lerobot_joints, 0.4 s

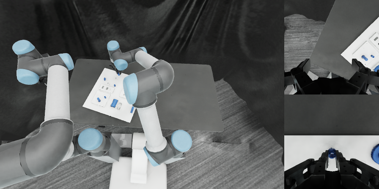R joints -155 -55 86 -121 -90 43, 556 163 61, 0 0 -100, -31 -95 0, 14. L joints -161 -104 113 -98 -90 -6, 320 500 274, 0 0 -100, 42 -91 0, 85. Camera -164 -27 1056, 46 0 -89, 2 -100 1
{"right_j1.pos": -154.6, "right_j2.pos": -54.8, "right_j3.pos": 86.2, "right_j4.pos": -121.3, "right_j5.pos": -89.9, "right_j6.pos": 43.4, "right_grip.pos": 17, "left_j1.pos": -161.4, "left_j2.pos": -104.4, "left_j3.pos": 112.7, "left_j4.pos": -98.4, "left_j5.pos": -89.9, "left_j6.pos": -6.2, "left_grip.pos": 100}

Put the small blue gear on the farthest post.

{"right_j1.pos": -154.6, "right_j2.pos": -54.6, "right_j3.pos": 86.5, "right_j4.pos": -122.0, "right_j5.pos": -89.9, "right_j6.pos": 43.5, "right_grip.pos": 0, "left_j1.pos": -161.4, "left_j2.pos": -104.4, "left_j3.pos": 112.7, "left_j4.pos": -98.4, "left_j5.pos": -89.9, "left_j6.pos": -6.2, "left_grip.pos": 100}
